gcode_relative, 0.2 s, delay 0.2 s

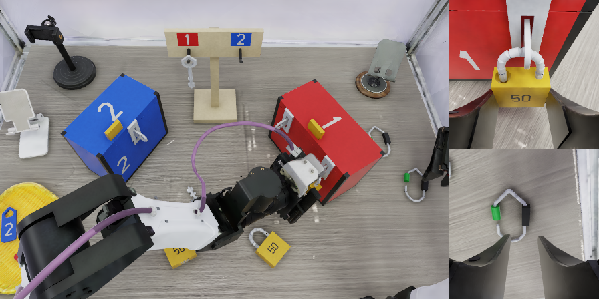R 299 -484 58, 24 -8 -97, -32 -95 -1, 32. L 275 -182 66, 48 -82 -31, -86 -51 0, 54. Camera 5 0 720, 48 -2 -88, -1 -100 2

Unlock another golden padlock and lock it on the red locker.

T1 G91 G1 X0.0 Y0.0 Z0.0 A0.0 B0.0 C0.0 S32.5
T2 G91 G1 X-0.4 Y-1.0 Z0.7 A-0.3 B0.0 C-0.4 S19.3
